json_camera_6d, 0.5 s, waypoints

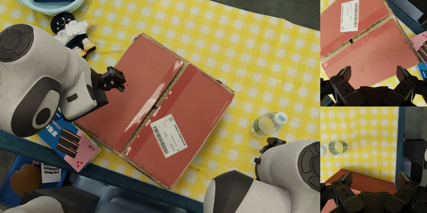R 226 150 779, 2 21 98, -34 92 -19, 85. L -134 -25 824, 28 22 94, -88 45 15, 85. Camera 1102, 0 -20 -98
{"right": {"position": [0.226, 0.150, 0.779], "rotation": [0.940, 0.329, -0.087, -0.340, 0.922, -0.188], "gripper": 0.085}, "left": {"position": [-0.134, -0.025, 0.824], "rotation": [0.384, 0.866, -0.320, -0.881, 0.447, 0.153], "gripper": 0.085}}

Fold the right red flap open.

{"right": {"position": [0.226, 0.150, 0.779], "rotation": [0.940, 0.329, -0.087, -0.340, 0.922, -0.188], "gripper": 0.085}, "left": {"position": [-0.040, -0.035, 0.838], "rotation": [-0.238, 0.922, -0.306, -0.888, -0.079, 0.454], "gripper": 0.085}}
